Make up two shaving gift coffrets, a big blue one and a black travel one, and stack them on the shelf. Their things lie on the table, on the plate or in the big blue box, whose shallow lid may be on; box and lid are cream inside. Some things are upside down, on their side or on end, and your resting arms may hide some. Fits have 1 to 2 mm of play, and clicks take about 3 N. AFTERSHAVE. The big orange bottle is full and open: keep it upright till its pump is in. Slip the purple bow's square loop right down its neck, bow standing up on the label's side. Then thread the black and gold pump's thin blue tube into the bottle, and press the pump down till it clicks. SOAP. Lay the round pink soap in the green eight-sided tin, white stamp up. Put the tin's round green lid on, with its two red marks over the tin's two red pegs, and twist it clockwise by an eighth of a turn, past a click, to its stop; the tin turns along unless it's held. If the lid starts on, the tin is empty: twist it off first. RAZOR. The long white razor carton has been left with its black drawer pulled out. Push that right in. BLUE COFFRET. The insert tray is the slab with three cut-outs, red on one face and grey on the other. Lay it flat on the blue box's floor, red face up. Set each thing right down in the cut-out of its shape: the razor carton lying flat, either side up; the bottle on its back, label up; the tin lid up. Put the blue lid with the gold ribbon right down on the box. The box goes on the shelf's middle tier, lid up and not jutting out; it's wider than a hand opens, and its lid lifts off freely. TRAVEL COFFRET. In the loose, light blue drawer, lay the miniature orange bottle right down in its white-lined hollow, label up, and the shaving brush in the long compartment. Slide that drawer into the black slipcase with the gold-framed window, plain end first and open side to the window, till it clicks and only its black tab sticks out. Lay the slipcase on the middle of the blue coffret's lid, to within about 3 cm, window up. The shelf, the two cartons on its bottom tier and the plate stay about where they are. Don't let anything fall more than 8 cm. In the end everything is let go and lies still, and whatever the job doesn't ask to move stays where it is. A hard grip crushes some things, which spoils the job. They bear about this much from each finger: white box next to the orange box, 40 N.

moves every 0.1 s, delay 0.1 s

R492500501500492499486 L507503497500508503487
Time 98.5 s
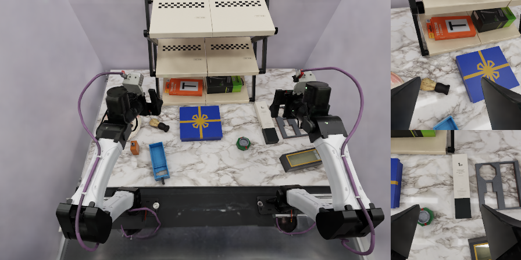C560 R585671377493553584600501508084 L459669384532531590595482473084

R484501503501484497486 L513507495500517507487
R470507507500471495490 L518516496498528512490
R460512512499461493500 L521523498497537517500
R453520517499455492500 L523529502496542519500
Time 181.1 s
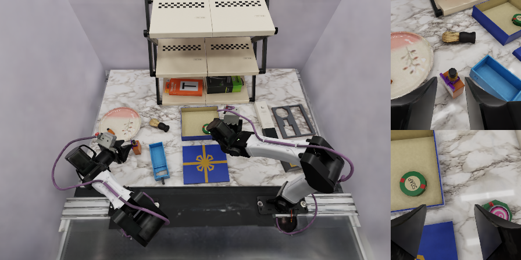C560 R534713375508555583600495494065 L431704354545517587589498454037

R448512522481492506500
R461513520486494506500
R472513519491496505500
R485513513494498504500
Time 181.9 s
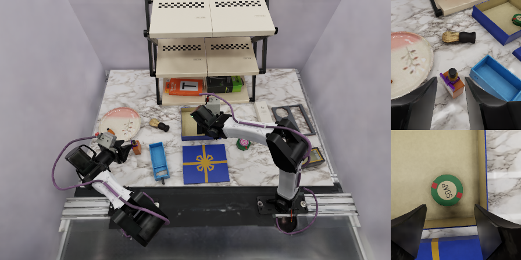C560 R519723384502572570600497501065 L431704354545517587589498454037

R493497507501499503500
R494498506
R494497506
R494497506
R494497506
R494497506
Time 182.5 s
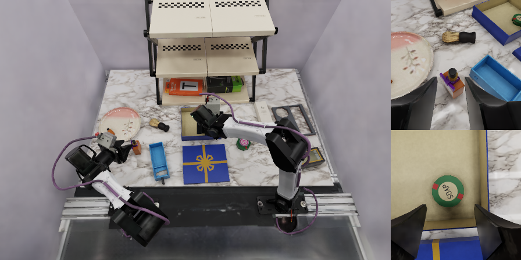C560 R518723384501572570600497502065 L431704354545517587589498454037

R495496505
R496495504
R497495503
R499497501
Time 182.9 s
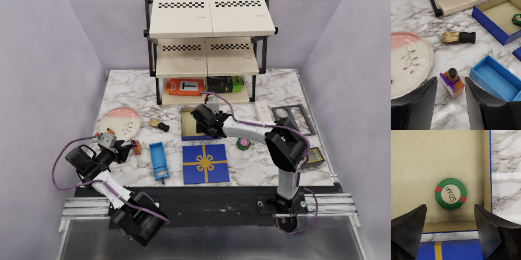C560 R517723386499572570600499502065 L431704354545517587589498454037

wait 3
R498502504501500501500
R495505508502499502500
R496514511
R499524511
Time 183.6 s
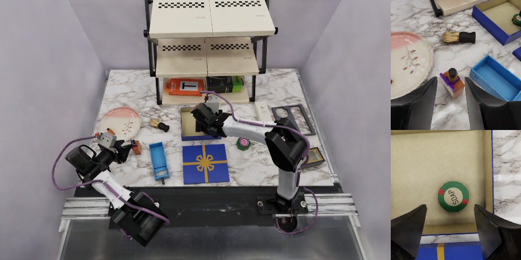C560 R516723387498570571600501502065 L431704354545517587589498454037

R502529508499500499500
R505532504498500497500
R506527499497500497500
R507522496497500497500
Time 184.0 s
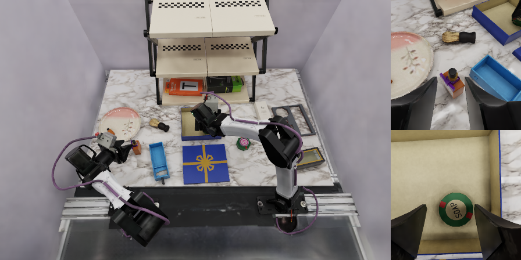C560 R515728391497570572600502502065 L431704354545517587589498454037

R507516495497500497500
R507514494498500497500
R507514494498500497500
R507513493498500497500
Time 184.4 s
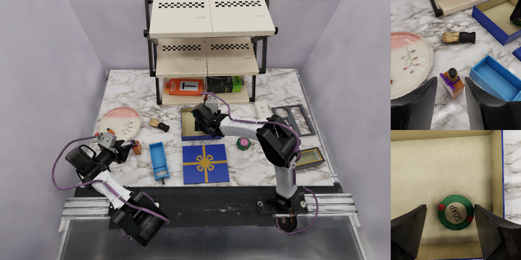C560 R515729392498570572600501502065 L431704354545517587589498454037

R507514493497500497500
R508514493497500497500
R507513493497500497500
R506512494497500497500
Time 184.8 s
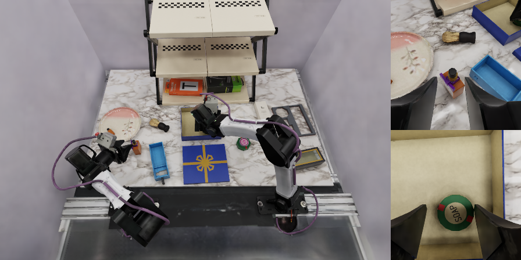C560 R516730392498570572600501502065 L431704354545517587589498454037

R506511493497500498500
R503506496
R501500498
R500498500
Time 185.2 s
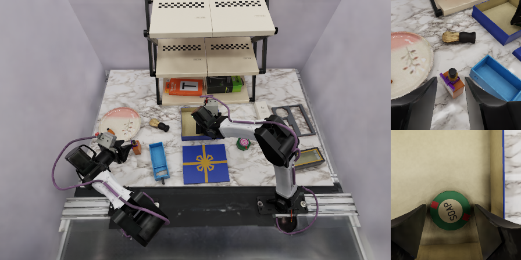C560 R517733390499571570600499502065 L431704354545517587589498454037

R500498499
R499493498
R498489497
R497486497501500501500
R496484497
R496484498
R497484499
R498484499
R498484499
R498484499
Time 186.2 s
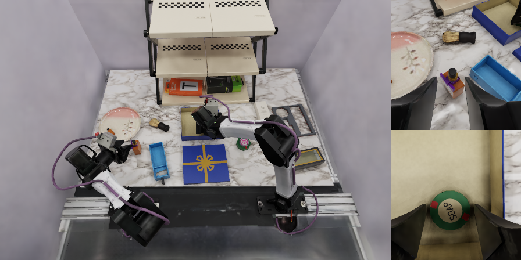C560 R517733390500572570600499502065 L431704354545517587589498454037

R497484500
R495485502503500503500
R493486505504500504500
R493489505504500504500
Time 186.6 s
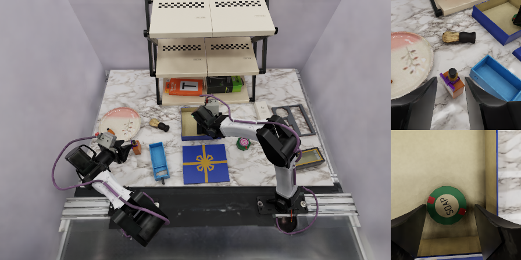C560 R518731389501573569600497502065 L431704354545517587589498454037

R494493505503501503500
R495497504502501502500
R496499504
R498501503
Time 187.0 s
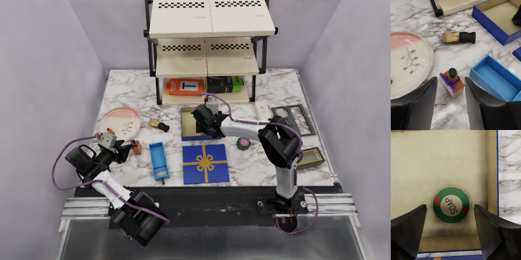C560 R517729389499572570600499502065 L431704354545517587589498454037

R500502502
R501503501
R502503501
R502503500
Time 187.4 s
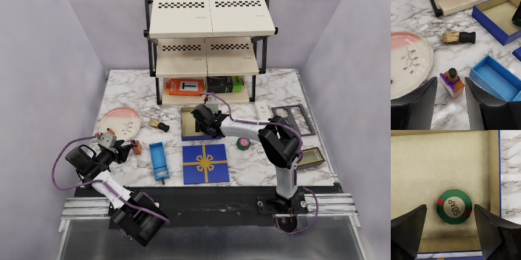C560 R516728390498571571600501502065 L431704354545517587589498454037

R502504500
R502503500
R502504500
R502504500
